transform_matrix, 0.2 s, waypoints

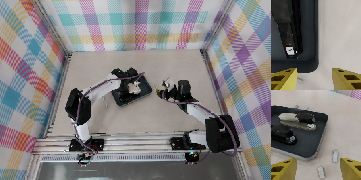R 325 -157 124, 65 62 -43, 69 -73 -1, 54. L 264 71 111, 3 -2 -100, -91 -41 -2, 44. Camera -164 2 951, 50 0 -87, -1 -100 -1
right matrix: 0.322 0.688 0.651 0.325 0.293 -0.726 0.622 -0.157 0.900 -0.010 -0.435 0.124; gripper: 0.054
left matrix: 0.414 -0.910 0.026 0.264 -0.910 -0.415 -0.020 0.071 0.029 -0.016 -0.999 0.111; gripper: 0.044

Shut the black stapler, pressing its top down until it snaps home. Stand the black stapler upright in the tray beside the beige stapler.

right matrix: 0.319 0.688 0.651 0.325 0.293 -0.725 0.623 -0.157 0.901 -0.008 -0.433 0.124; gripper: 0.055
left matrix: 0.401 -0.911 0.096 0.258 -0.909 -0.409 -0.081 0.077 0.113 -0.055 -0.992 0.125
